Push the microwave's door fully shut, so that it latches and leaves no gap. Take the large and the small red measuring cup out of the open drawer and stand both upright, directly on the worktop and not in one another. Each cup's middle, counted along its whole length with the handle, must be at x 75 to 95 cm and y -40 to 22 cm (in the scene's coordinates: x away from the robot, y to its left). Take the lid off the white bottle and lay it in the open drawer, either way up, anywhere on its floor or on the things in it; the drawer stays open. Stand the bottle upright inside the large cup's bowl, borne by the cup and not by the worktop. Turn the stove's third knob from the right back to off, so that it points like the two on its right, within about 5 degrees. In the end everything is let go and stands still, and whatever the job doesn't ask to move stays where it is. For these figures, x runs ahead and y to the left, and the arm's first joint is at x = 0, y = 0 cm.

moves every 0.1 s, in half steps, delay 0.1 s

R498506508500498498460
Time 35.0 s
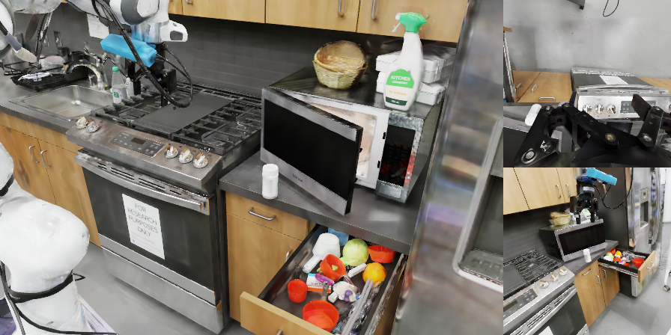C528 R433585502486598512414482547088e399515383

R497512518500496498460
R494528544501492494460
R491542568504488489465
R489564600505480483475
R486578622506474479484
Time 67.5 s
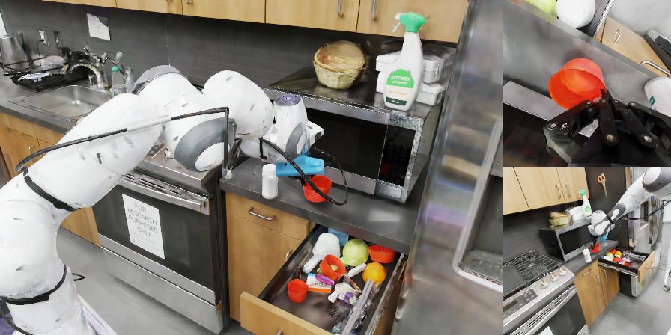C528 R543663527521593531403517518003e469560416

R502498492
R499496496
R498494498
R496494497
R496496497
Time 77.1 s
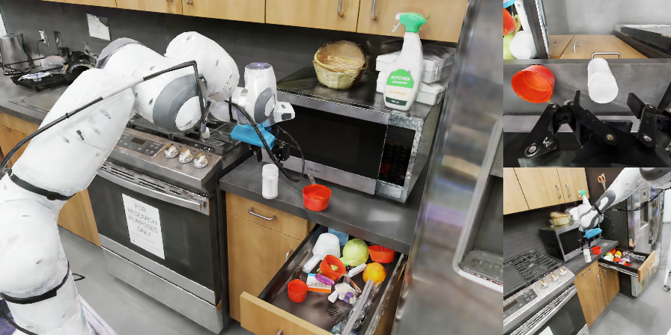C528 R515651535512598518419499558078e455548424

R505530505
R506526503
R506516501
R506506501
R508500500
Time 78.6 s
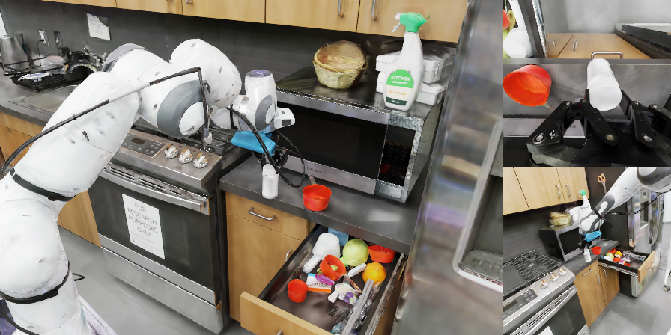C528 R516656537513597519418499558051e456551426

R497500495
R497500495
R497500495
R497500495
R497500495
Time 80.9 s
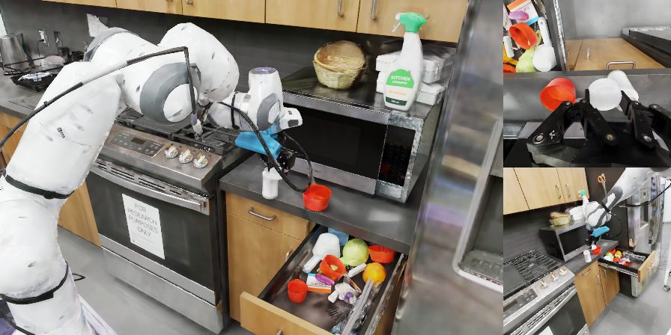C528 R522652518515598516421502562051e454541416

R520538347504498503490
R519536349504498501490
R523534352504500501490
R527534352
R530538355504500499490
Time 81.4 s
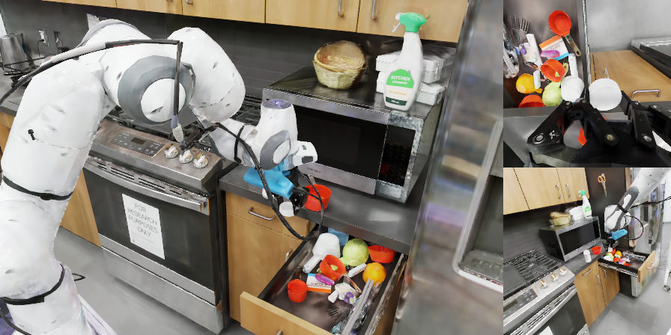C528 R528663486513598515423501564051e454536403

R534540360
R537550365507498497490
R539558371507498497490
R544572380
R548586391506498499490
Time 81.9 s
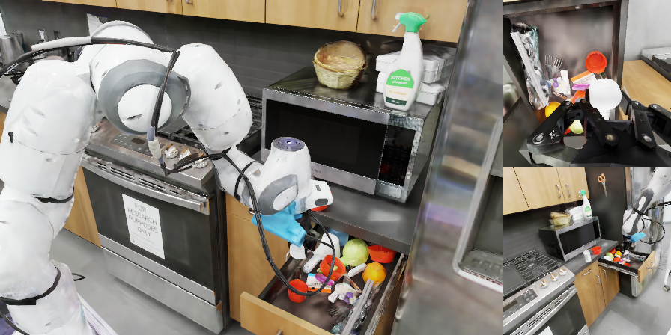C528 R533675454514598514425501566051e457535393

R549596414506496499490
R552602431506496499490
R549596457505494497490
R552586474505492497490
R550564494505492495490
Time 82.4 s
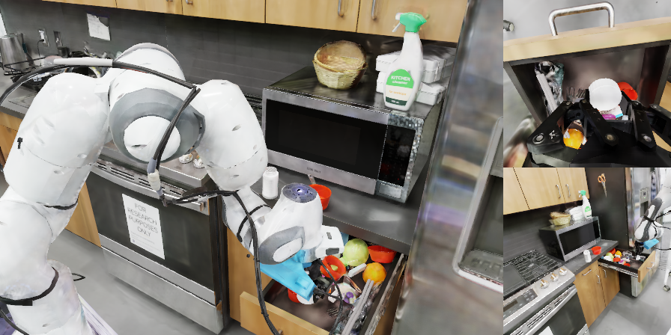C528 R536692433513598515427499568051e464542386

R550546504505492495490
R545528511503492494490
R542514514503492494490
R539508518503492494490
R537506517503492494490
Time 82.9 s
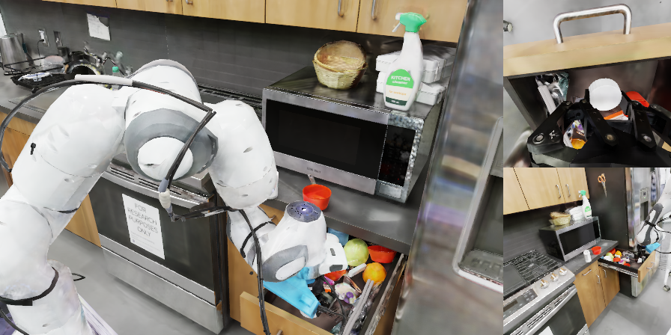C528 R538698431513598516426499568051e469548385

R535506517503492496490
R533506517503494496490
R529506516503494496490
R522506514
R512504513
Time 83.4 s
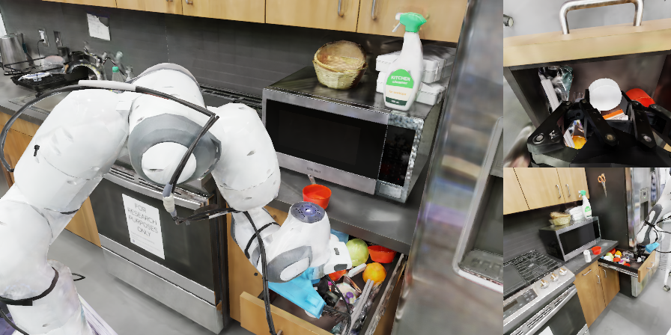C528 R541699432514598516425500566051e470549385

R505500507
hold
R496496499
R494496497
R494496497
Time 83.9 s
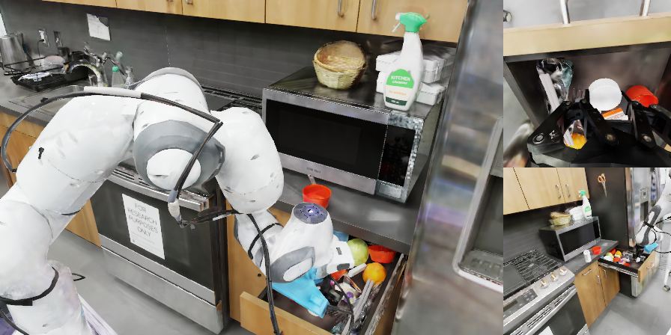C528 R543700433514597518424500565051e471551385

R494496497
R494496497
R494496497
R494496497
R494496497
R494496497
R494496497
R496496497
R496496497
R498496498
R498496498
R498508498
R500520500
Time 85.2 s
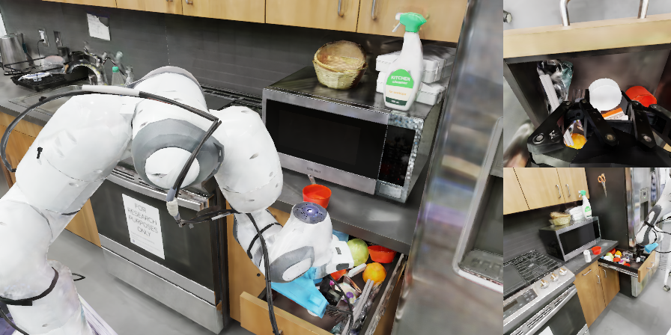C528 R542699433514597517424500565051e471551385

R500544500
R502566498
R506576501
R513580505
R521570508
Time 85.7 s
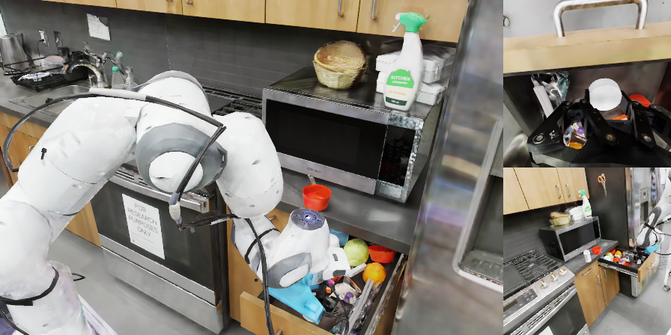C528 R540704432512598517424498565051e472553385

R524560511
R527544509
R525532509
R525526507501500494514
R523524507499500494513
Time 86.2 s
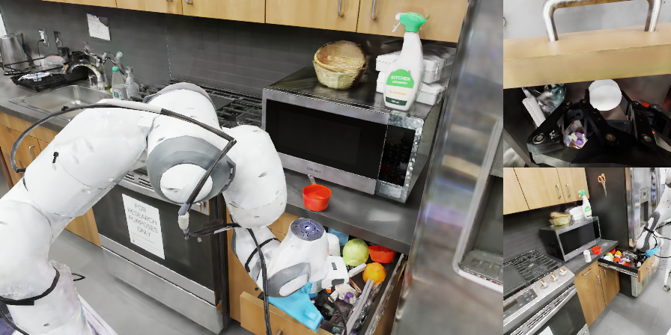C528 R539710432512598517424498565051e475557386

R521524506499500494513
R521524506501500496508
R517522507
R513516505
R508510502
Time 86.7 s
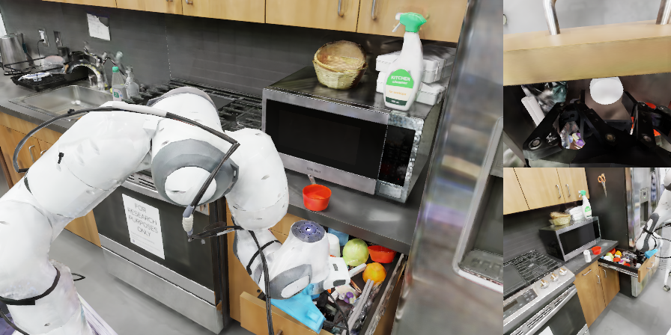C528 R542712433513598517424499565064e476559388

R504502499
R500498500
R498494500
R496494499
R496494499
R496494499
R496494499
R496494499
R496494499
R496494499
R496496499
R496496499
R494496499
R494496499
R494498499
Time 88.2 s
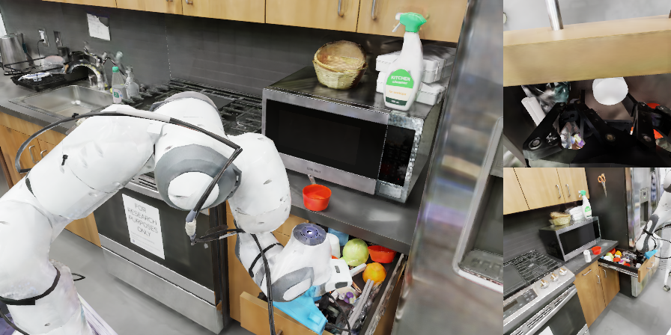C528 R543713433514597517424499565064e477561388

R496498499
hold
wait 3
R498492500
R498482500
R498454500
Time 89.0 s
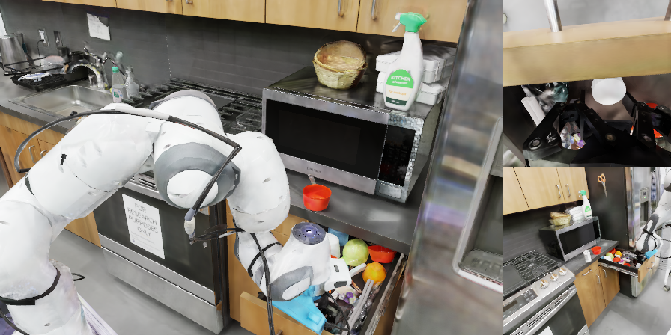C528 R542712433514597517424499565064e476560387

R498430500
R495418505502508498465
R489418512506512499465
R478442528513524498468
R471468543519532498477
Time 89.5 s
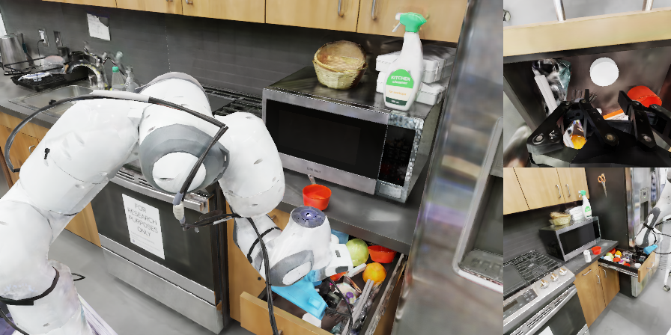C528 R543701435516597518426499567047e472553387

R470492559525540495487
R470508568528544493500
R475514564526542493500
R483518558522536492500
R495520538516528493500
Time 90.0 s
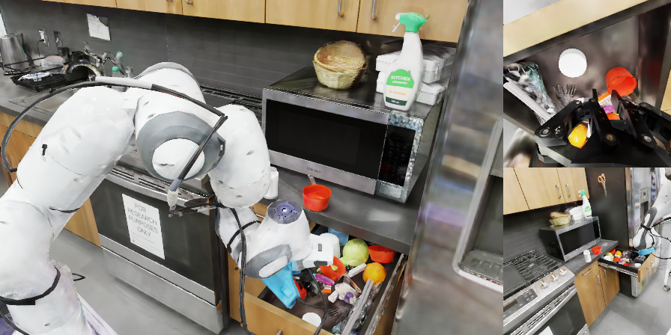C528 R536697446523593528443490581029e470550390

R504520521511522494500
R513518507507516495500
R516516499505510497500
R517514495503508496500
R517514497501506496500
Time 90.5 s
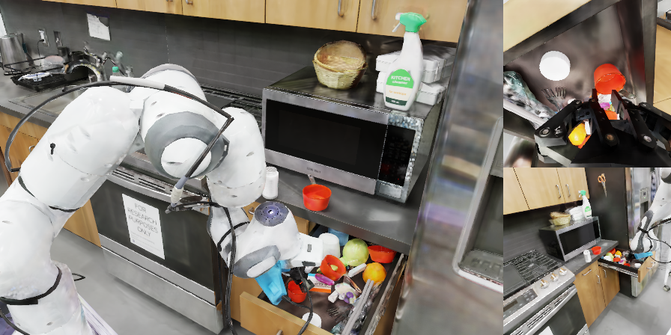C528 R534698451527591531450486586029e471552394

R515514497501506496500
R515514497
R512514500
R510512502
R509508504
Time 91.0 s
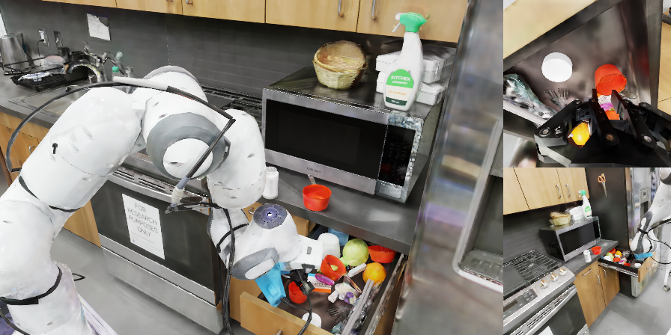C528 R535699450529591530453486587029e471553394

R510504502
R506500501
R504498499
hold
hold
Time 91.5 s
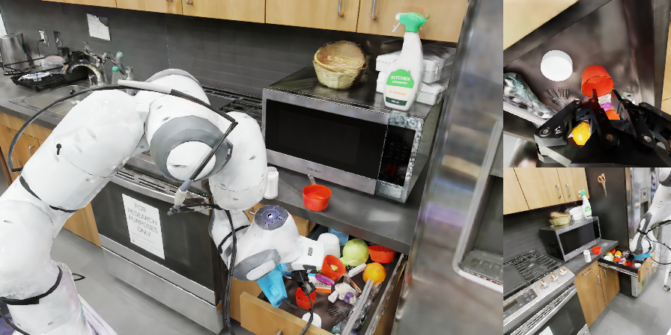C528 R536700450530591531453486587029e472554395

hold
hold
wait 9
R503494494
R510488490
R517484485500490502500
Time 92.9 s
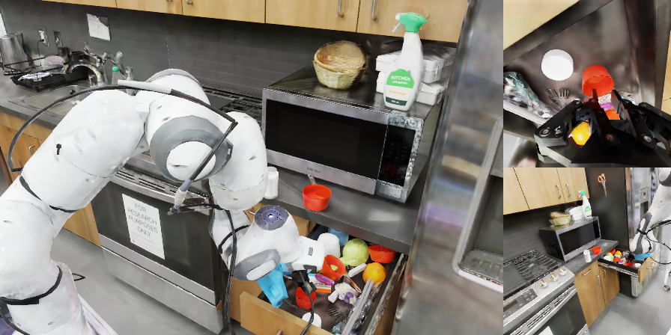C528 R537700450530591530452486587029e472554394

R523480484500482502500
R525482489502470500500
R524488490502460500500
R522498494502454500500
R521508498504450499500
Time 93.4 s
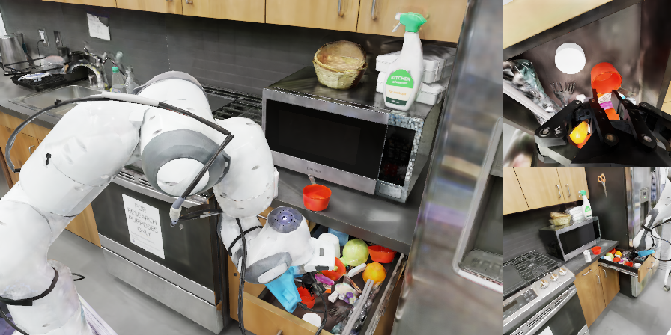C528 R539698446524591533440487579029e473554385

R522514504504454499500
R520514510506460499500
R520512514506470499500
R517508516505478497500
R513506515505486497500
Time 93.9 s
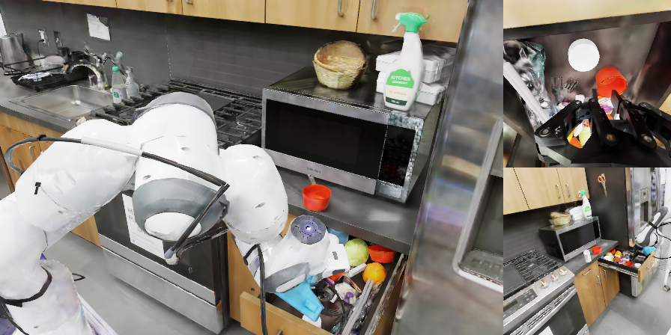C528 R541700444514591538423486562029e475559371

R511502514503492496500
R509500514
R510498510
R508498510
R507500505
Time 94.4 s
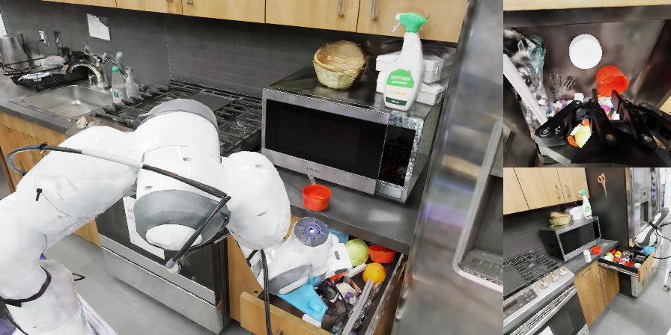C528 R542700445513591540420486558029e475561369

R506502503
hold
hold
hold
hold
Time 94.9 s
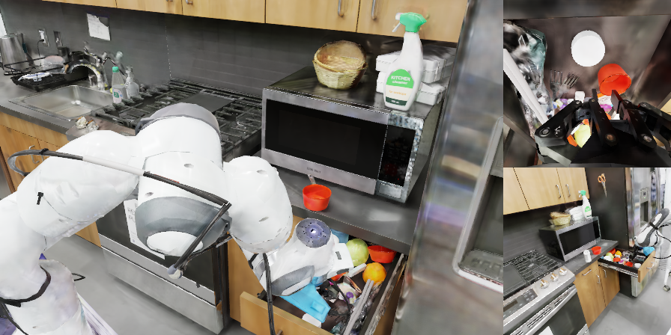C528 R543700446513590540419486557029e476562368

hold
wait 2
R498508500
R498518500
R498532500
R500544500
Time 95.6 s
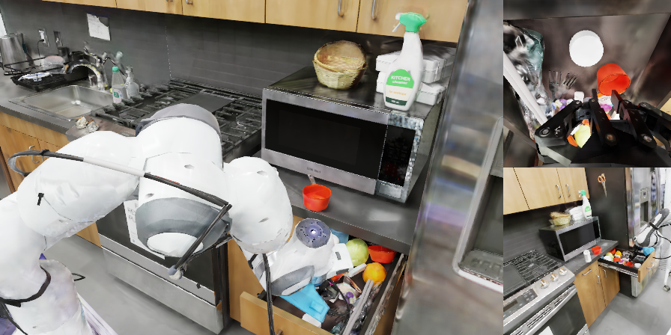C528 R542701446513590541420485558029e476563368

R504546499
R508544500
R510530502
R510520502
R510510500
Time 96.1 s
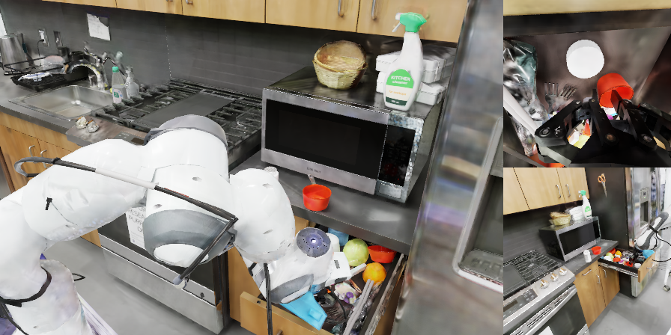C528 R541707446511591541420484558029e478567368

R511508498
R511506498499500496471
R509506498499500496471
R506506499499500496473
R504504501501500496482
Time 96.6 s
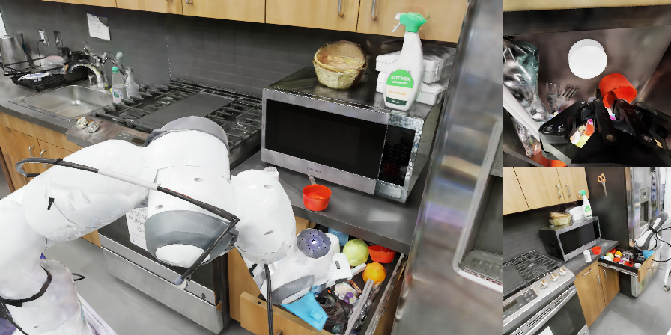C528 R542707446512591540420485558013e478568369

R502504500500500498492
R500504500500500500494
R498504498500500500494
R498504498500500500494
R498504498
R498504498
R498504498
R498502498
R498502498
R498502498
R498502498
R498502498
R498502498
R498502498
R498502498
R498502498
R498492498
R498480500
R500448500
R502414502
R505364507
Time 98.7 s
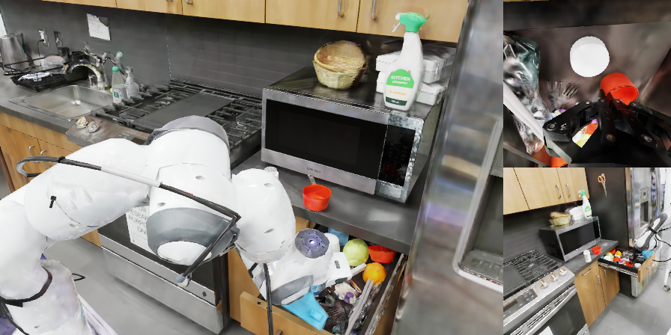C528 R543707447514590541420486558006e478566370

R500326510
R504310523497504506494
R508310534493508505494
R524342564493516507494
R539372591493524507494
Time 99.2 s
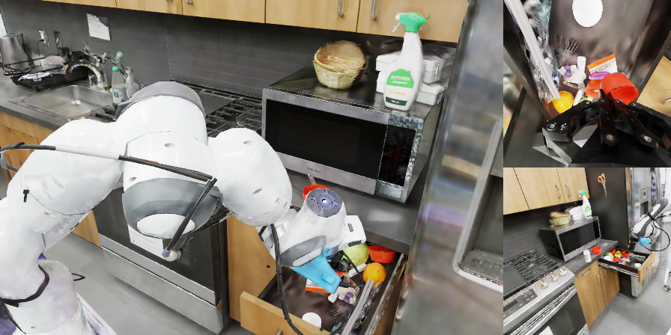C528 R551680453517589543421486560006e472554370

R561414616493530507494
R578444631495534505494
R591468638495536505494
R601482640497538506494
R601492632499536506494
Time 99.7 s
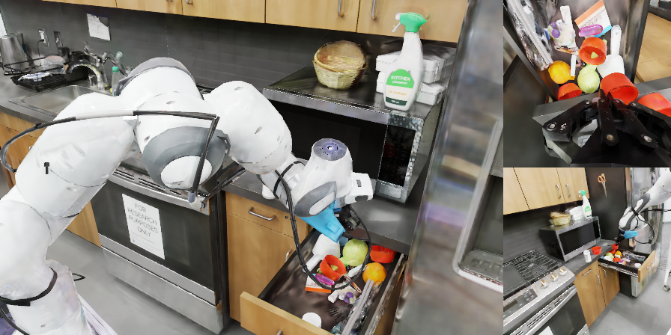C528 R563667476523590537433487573006e471551389

R601498622499534506494
R588504601501530506494
R580504583501526504494
R562502557501522504494
R548502538501518504494
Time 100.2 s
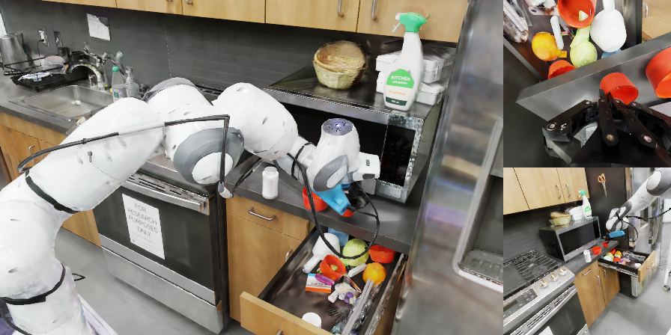C528 R577666497529590533446487583006e474563409

R531498518501514506494
R519496506501510506494
R513494498501508506494
R507494495501508506494
R503494494501508506494
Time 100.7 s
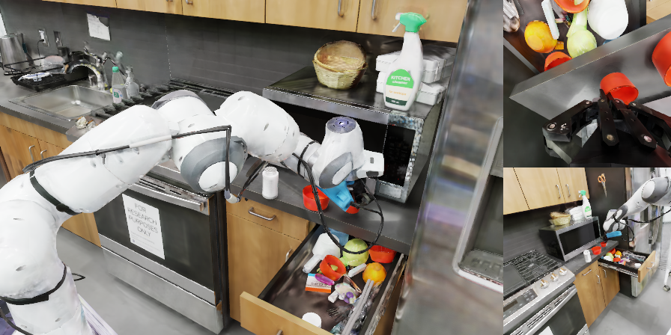C528 R581667501530590532449487585006e475570413

R499494494500506508494
R499494496499506506494
R498496498
hold
hold
